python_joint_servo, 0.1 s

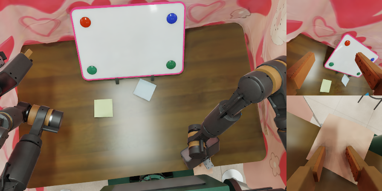R joints 10 109 119 113 129 -30 58, 104 -204 17, -43 -21 -88, -44 90 0, 26. L joints -143 -99 111 -139 -6 143 -58, 480 346 372, 73 -19 -65, 21 -84 49, 53. Camera 199 24 1132, 17 -2 -98, -11 -99 0
right.servo_j([0.183, 1.896, 2.070, 1.965, 2.250, -0.518, 1.007])
right.gripper.move(0.026)
left.servo_j([-2.502, -1.727, 1.941, -2.433, -0.113, 2.494, -1.005])
left.gripper.move(0.053)

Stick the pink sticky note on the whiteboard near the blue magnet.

right.servo_j([0.212, 1.877, 2.096, 1.985, 2.255, -0.535, 1.006])
right.gripper.move(0.030)
left.gripper.move(0.052)
